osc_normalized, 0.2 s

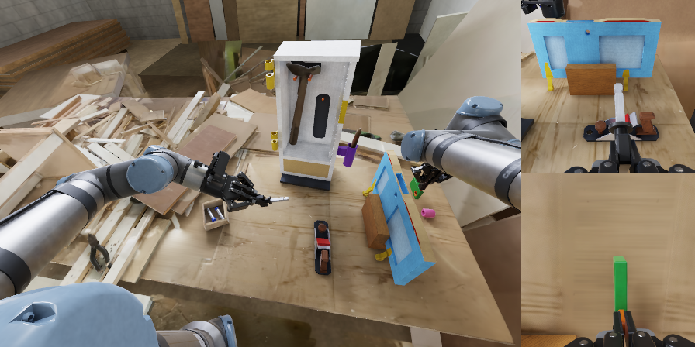R 624 -414 89, 0 0 -100, 3 -100 0, 6. L 415 120 227, 1 -87 -50, -100 -2 1, 13. Camera 73 6 734, 65 19 -74, 17 -98 -10

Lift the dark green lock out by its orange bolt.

[0.000, 0.000, -0.048, 0.000, 0.000, 0.000, 1.00, 0.000, 0.000, 0.000, 0.000, 0.000, 0.000, 1.00]
